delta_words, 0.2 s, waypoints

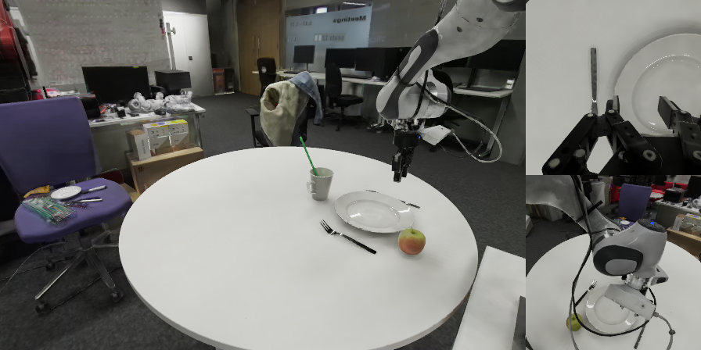R 455 426 856, 2 100 -5, -69 -2 -72, 53. Camera 555, -1 43 90, 100 2 0

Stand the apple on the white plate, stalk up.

R left 6 up 9 near 52 tipaway 1 tipright 1 open 6
